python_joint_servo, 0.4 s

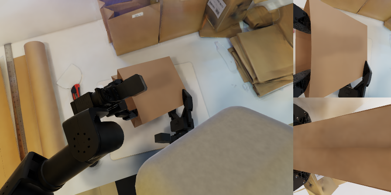R joints 23 -10 36 -97 42 26 -48, 356 -143 75, 97 -23 -8, -6 -55 83, 69. L joints -30 36 -55 -137 -43 81 -84, 357 52 195, 18 -41 -89, -98 -12 -14, 81. Camera 155 58 909, 26 -8 -96, -30 -95 0
right.servo_j([0.403, -0.169, 0.633, -1.685, 0.726, 0.452, -0.843])
right.gripper.move(0.069)
left.servo_j([-0.528, 0.623, -0.960, -2.398, -0.749, 1.406, -1.473])
left.gripper.move(0.081)

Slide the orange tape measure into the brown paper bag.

right.gripper.move(0.027)
left.servo_j([-0.531, 0.659, -0.942, -2.437, -0.749, 1.417, -1.502])
